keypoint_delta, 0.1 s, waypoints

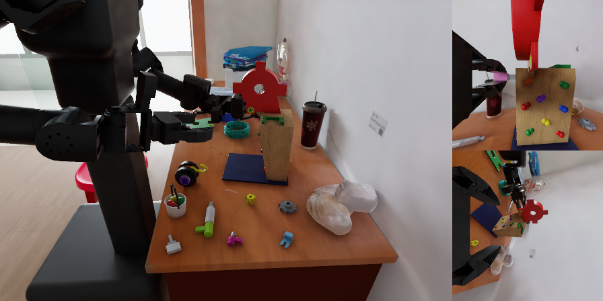R -49 302 643, 82 20 54, 55 0 -83, 94. L 156 364 903, 94 -4 -34, 5 100 0, 20. Camera 552, 0 51 86, 100 1 0

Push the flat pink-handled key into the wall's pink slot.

R500500500500500500500499500 L494504472500489500500503500
